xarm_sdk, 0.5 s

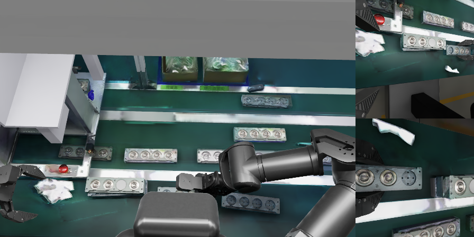R 246 -28 19, -1 43 -91, 100 2 -1, 54. L 190 422 169, 0 -50 -87, -100 0 0, 108. Camera -7 -16 1155, 45 2 -90, 4 -100 -1
right.set_servo_cartesian([246.4, -27.6, 18.7, -179.6, -25.2, 90.9])
right.set_gripper_position(425)
left.set_servo_cartesian([190.2, 421.9, 169.1, 179.9, -29.9, -89.9])
left.set_gripper_position(850)

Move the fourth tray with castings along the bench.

right.set_servo_cartesian([246.0, -25.5, 18.2, -179.6, -25.3, 91.0])
right.set_gripper_position(536)
left.set_servo_cartesian([190.0, 421.8, 169.0, 179.8, -29.9, -89.9])
